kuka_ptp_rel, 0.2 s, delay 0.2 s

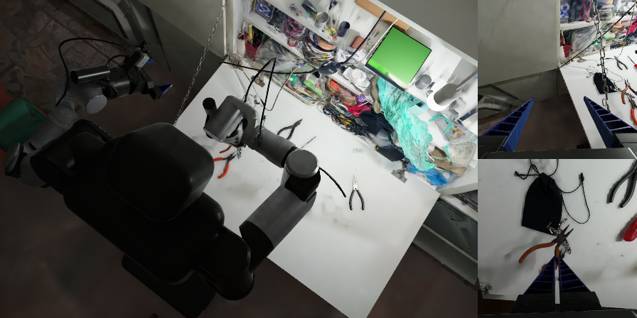R joints -83 -26 81 -96 -71 79 -10, 307 11 71, 10 1 -99, 19 -98 1, 8. L joints 25 36 27 -142 56 59 97, 340 319 197, 78 -22 -59, -27 -96 -1, 103. Camera 60 -203 1276, 17 13 -98, 58 -81 0

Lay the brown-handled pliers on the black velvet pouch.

R: PTP_REL {A1 0.03, A2 5.54, A3 0.06, A4 12.02, A5 -0.61, A6 -2.12, A7 -6.14}
R: GRIP(0.0)
